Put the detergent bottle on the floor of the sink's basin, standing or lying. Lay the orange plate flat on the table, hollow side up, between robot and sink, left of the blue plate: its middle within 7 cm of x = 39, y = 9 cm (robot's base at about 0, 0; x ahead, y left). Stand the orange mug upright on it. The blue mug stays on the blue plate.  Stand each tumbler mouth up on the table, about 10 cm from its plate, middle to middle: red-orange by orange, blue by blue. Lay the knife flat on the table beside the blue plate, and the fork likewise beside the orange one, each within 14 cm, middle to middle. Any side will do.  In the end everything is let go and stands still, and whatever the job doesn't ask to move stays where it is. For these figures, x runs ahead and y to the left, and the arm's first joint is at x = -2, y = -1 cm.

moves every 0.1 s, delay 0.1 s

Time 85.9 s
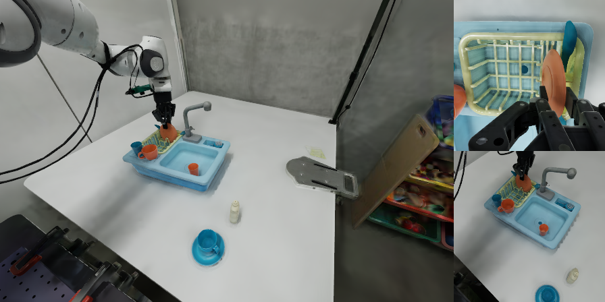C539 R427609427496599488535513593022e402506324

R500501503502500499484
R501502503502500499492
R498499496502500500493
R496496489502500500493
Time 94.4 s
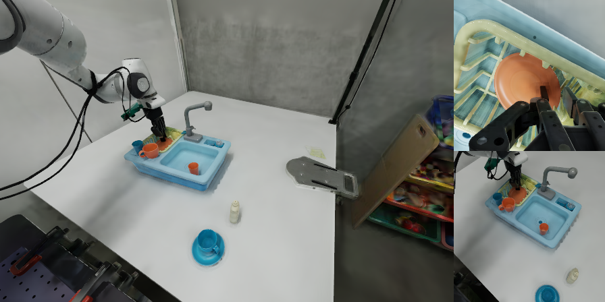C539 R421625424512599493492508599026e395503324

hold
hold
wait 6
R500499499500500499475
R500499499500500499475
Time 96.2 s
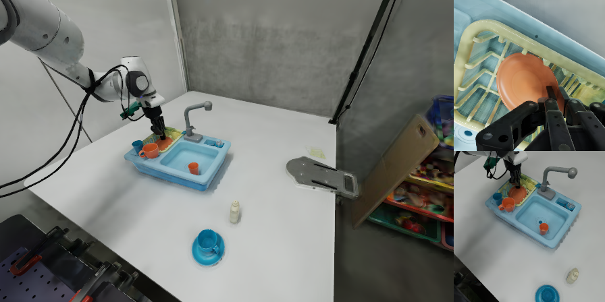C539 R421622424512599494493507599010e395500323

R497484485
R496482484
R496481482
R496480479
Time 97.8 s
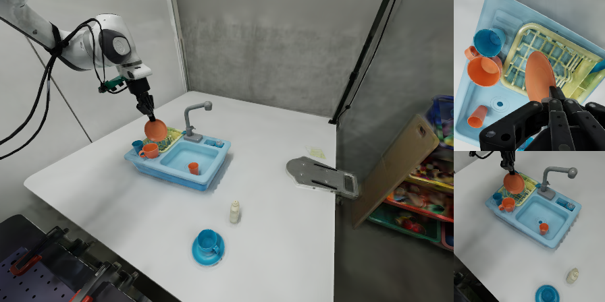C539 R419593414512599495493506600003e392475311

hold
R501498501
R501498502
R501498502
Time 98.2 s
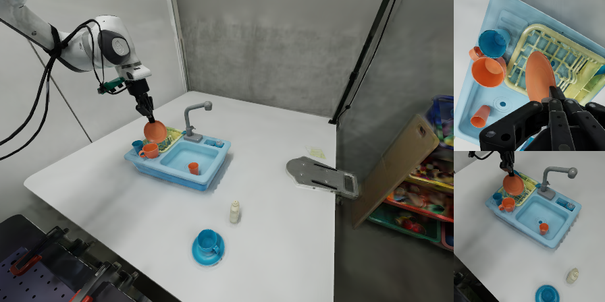C539 R419594413513599494493507599002e392475311

R500498502
R500498502
R500498502
R500499502
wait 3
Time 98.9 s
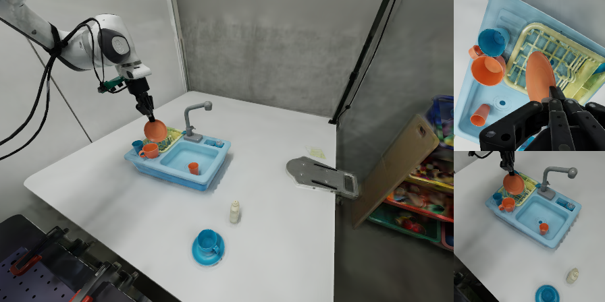C539 R419593414513599494493507599002e392475311

hold
R500479498497497499498
R499457497494494498498
R495454484492490496498
R491459472491488495498
R487477460490487494498
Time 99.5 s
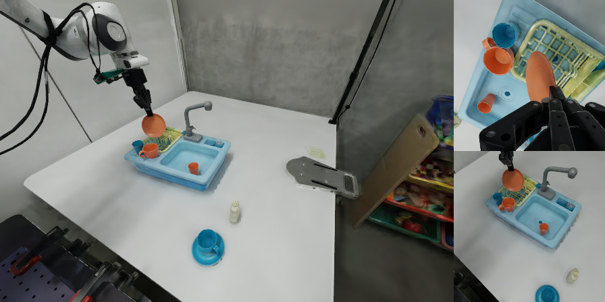C539 R419584412516598489487514598002e391473310

R486493451489486494498
R486504447489486495498
R487509445489486495498
R488511445489487495498
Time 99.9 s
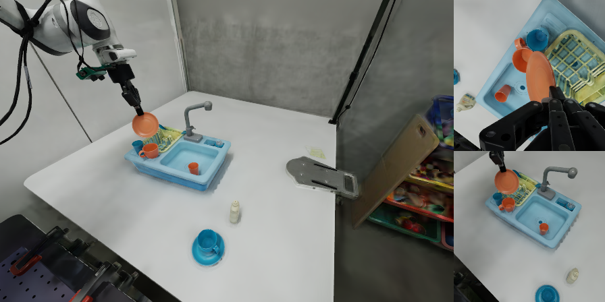C539 R414580401524595480475526593002e387467305

R489512446489487495498
R489514447489486495498
R489516448489486495498
R488519450489486495498
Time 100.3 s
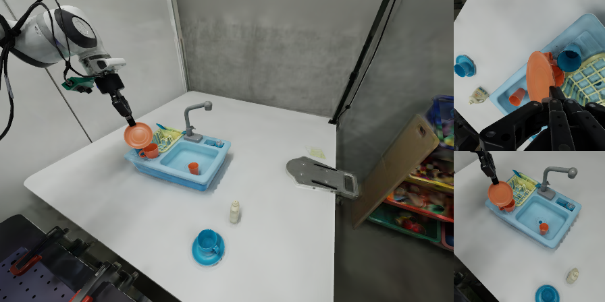C539 R411585388532591473465538585002e384464302

R488522452490486495498
R489525455490486495498
R489528457490486496498
R489531461490486496498
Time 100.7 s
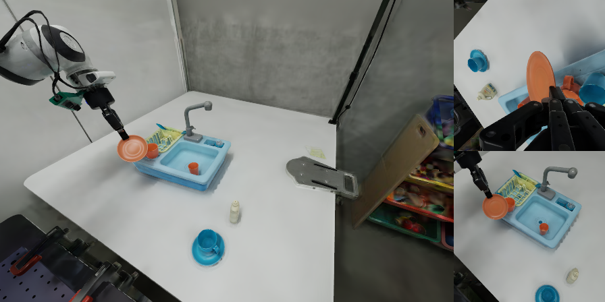C539 R408591376542585467457550575002e381463301

R490535464490486496498
R490540468490485497498
R490544471490485497498
R490547474490485497498
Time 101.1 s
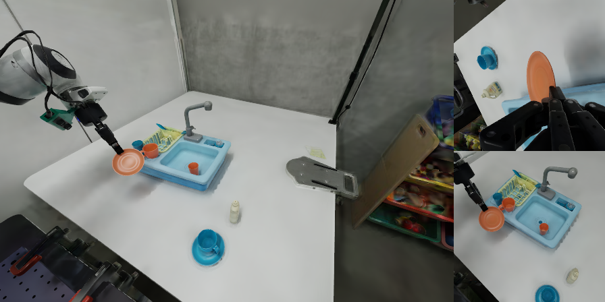C539 R405599365551578464451561562002e377465302

R490549476490485497498
R490550478490486497498
R490551479489486497498
R491552481489486497498
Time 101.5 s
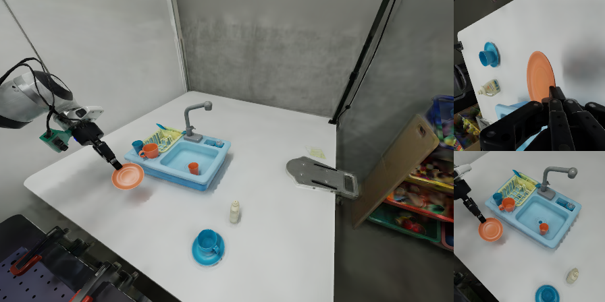C539 R403611358560570463447570548002e373471307

R491552483490486497498
R492540490493489499498
R493538495495492500498
R494535499497494501498
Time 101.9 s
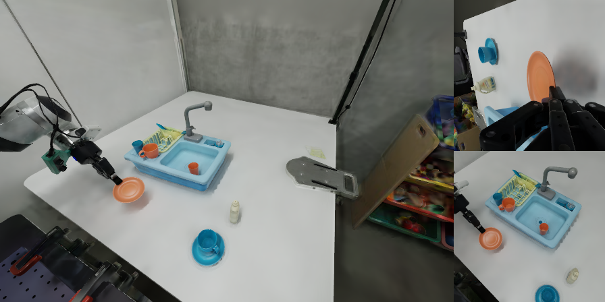C539 R402622352568563463446577533002e368479312

R494533500497495501498
R495530500498496502498
R494528500499497502498
R494525501500498502498
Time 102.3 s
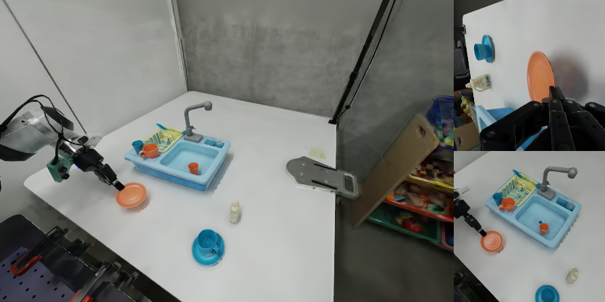C539 R402628351570561464446579529002e366484315

R494520501
R494518501
R494517501
R494516501
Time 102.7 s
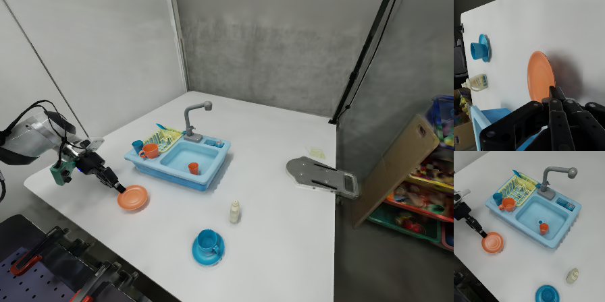C539 R402632351571561464446579528002e366487316

R495516500
R495515500
R495515500
R495513500501500503521
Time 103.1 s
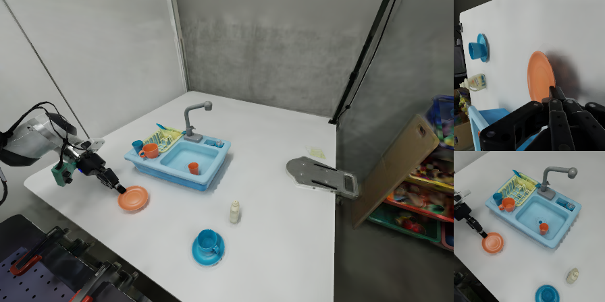C539 R402633351571561464446579527002e366488316

R495512500501500503521
R495511500501500503518
R495511500501500503508
R496510499
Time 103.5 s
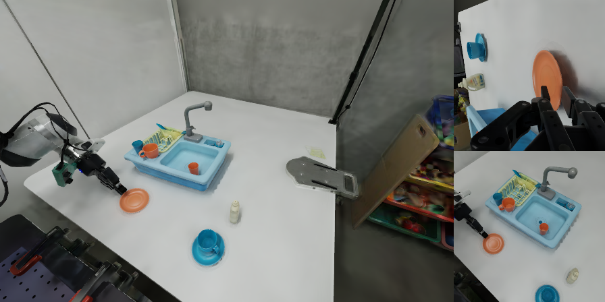C539 R401634352570561464445579528023e365489317

R497508498
R498504499
R499502499
hold
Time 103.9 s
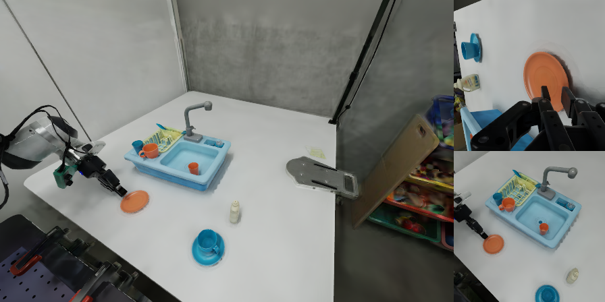C539 R401636352570563465444578527022e365489317

hold
hold
R499502500
R498505500
R498506500
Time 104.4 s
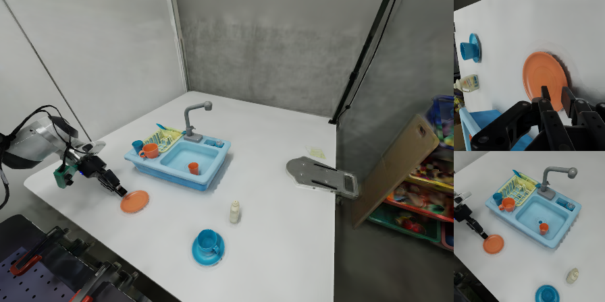C539 R401636352569563465443578528022e366490317

R498505500
R499504500
R499503500
hold
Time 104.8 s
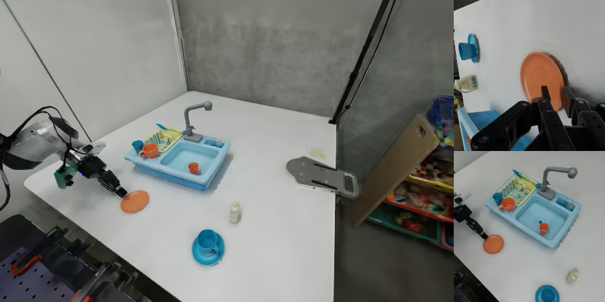C539 R400638352569563465443578528022e366491318

hold
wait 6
R494487507501500500500
R488476514502501501500
R502459518506505506506
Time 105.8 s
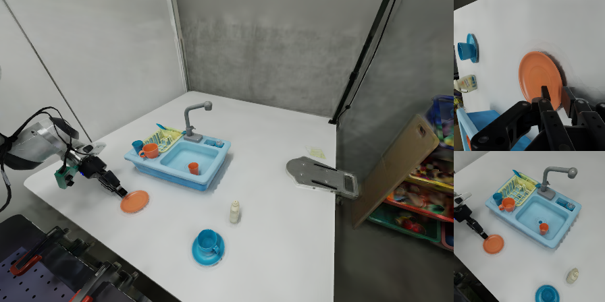C539 R400638353569563465443577529022e366490318

R519444517509508511506
R538434514511511515509
R551431508512512519505
R557434502512512520509
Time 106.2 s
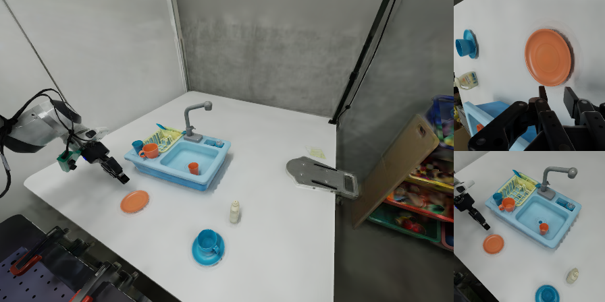C539 R404627362562572467441569541031e372481314

R556438498513511520505
R549447496512509519508
R542454496511508517500
R536464496510506515506
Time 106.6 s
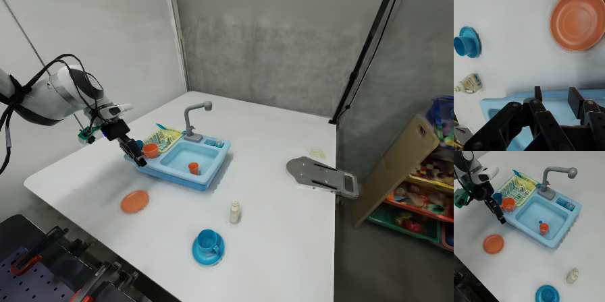C539 R422610366544585472437552558040e387466304

R533471498509505514500
R533478499509505513506
R535483500508505513500
R537489501508505512505
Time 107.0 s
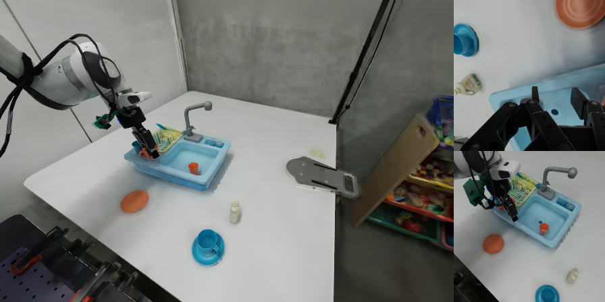C539 R434602368531593478437537568047e395460297

R539494503508504512500
R539500506509504511505
R539505509509504511500
R537513511509504511505
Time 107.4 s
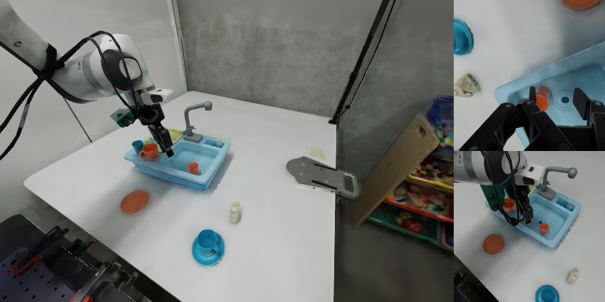C539 R447601368519597485439524576052e402460295

R536519512509504511500
R524518510506502508500
R521520510505502508500
R517519511505502507500
